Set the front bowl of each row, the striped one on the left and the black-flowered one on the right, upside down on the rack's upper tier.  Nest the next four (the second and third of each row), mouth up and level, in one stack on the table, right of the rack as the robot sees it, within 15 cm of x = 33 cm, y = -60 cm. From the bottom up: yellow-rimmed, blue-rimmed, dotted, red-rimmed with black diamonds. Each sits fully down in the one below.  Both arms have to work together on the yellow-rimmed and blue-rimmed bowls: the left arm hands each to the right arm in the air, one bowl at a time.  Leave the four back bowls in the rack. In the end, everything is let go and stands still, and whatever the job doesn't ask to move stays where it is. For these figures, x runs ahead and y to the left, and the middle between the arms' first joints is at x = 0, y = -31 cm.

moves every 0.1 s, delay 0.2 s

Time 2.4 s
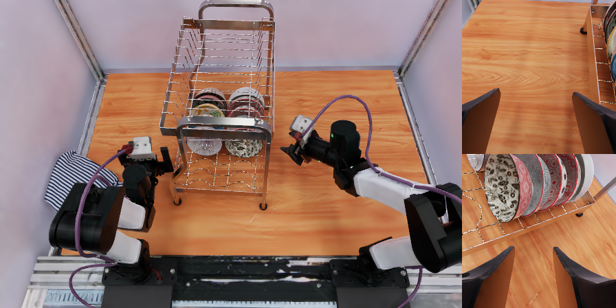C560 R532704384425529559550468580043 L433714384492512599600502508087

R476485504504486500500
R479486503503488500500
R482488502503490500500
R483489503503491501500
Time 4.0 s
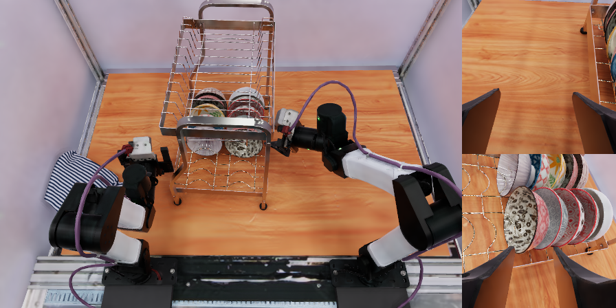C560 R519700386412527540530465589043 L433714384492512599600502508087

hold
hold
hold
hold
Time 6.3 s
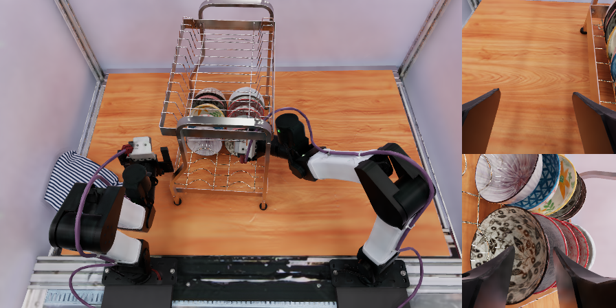C560 R501707393419532548507423563043 L433714384492512599600502508087

R497490511512503498500
R498489510510503499500
R499488509508503501500
R500488508506503502500
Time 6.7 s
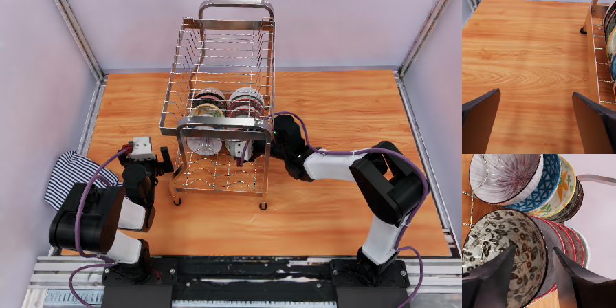C560 R500708394420532550503418558043 L433714384492512599600502508087

R501489507505503502500
R501490507505503502500
R501490506505503502500
R501491506504503502500
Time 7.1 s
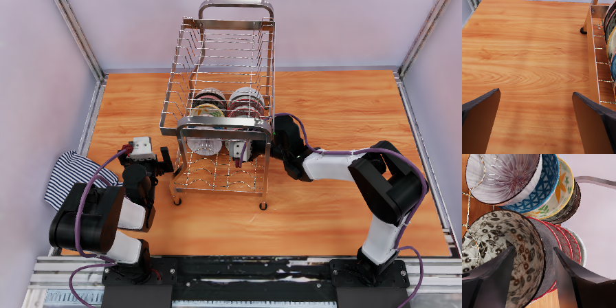C560 R499707394420531551503417555043 L433714384492512599600502508087

R500494504502502502500
R500497502
hold
hold
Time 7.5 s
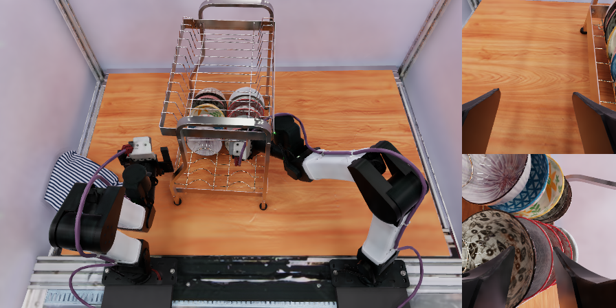C560 R499705396421528554505415552043 L433714384492512599600502508087

hold
hold
R499502498499500500489
R499502497499500500489
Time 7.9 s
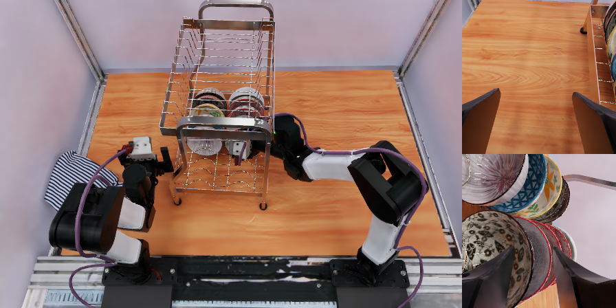C560 R499705396421528555506415552043 L433714384492512599600502508087

R499502498499500500460
R500502498499500500467
R501502499499500500480
R501501500500500500494
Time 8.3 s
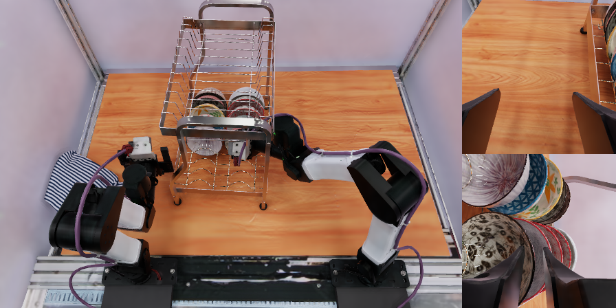C560 R499705396421528554506415552013 L433714384492512599600502508087

R501501500500500500494
R501501500500500500494
R500498500505501500494
R500495500509501500494
R499493500515501499494
R499491499520501499494
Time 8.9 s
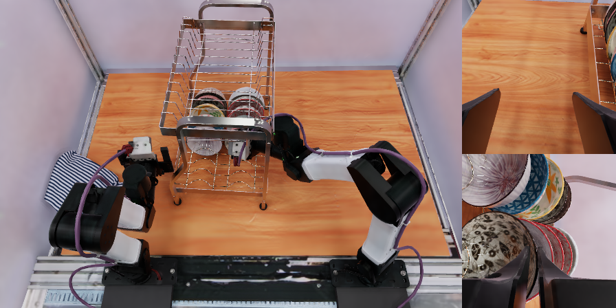C560 R499705396421528554506415552006 L433714384492512599600502508087

R499488500524500499494
R500486501527500499494
R502489498527500498494
R504493494526500497494
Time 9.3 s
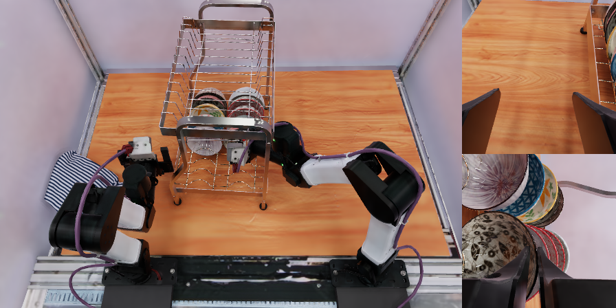C560 R498703395420520557506409541007 L433714384492512599600502508087

R504496489524499496494
R504496488524499496494
R504495486523498496494
R504495485522497496494
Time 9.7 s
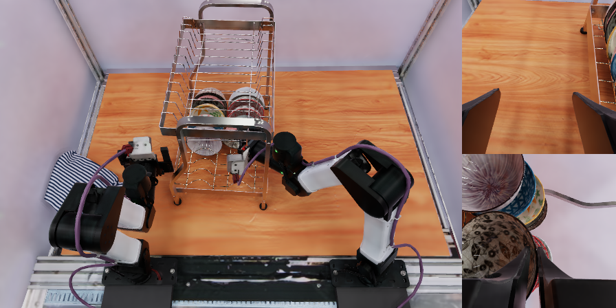C560 R497702393419508558504402520007 L433714384492512599600502508087

R503494486521496495494
R502493485520496495494
R501490485518494496494
R501487484516493498494
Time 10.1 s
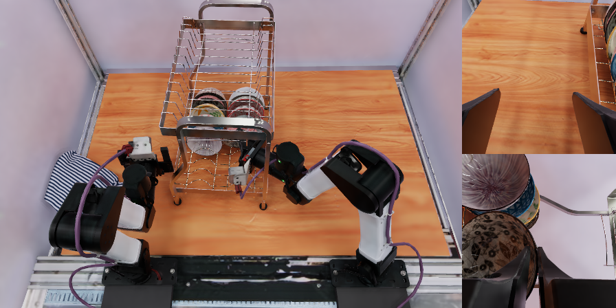C560 R497703390417502556500400504007 L433714384492512599600502508087

R501479484515492499494
R502472483516492501494
R502473486514494502494
R503474490512496503494
